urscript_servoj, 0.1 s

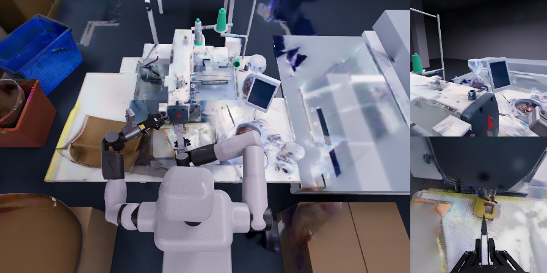R joints 90 4 -116 -101 127 -19 -75, 455 91 62, 76 10 -64, 14 -99 0, 11. L joints -10 30 -9 -104 -27 28 -58, 496 173 231, 58 -81 -9, -81 -58 0, 19. Camera -109 -28 1208, 45 -1 -89, 1 -100 1
servoj([1.5695, 0.0666, -2.0252, -1.7585, 2.2117, -0.3364, -1.3008]) # right
rq_move(214) # right
servoj([-0.1715, 0.5291, -0.1530, -1.8089, -0.4713, 0.4966, -1.0173]) # left
rq_move(187) # left

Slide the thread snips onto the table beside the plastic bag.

servoj([1.5332, 0.2042, -2.0186, -1.8308, 2.1521, -0.3184, -1.2765]) # right
rq_move(255) # right
rq_move(183) # left
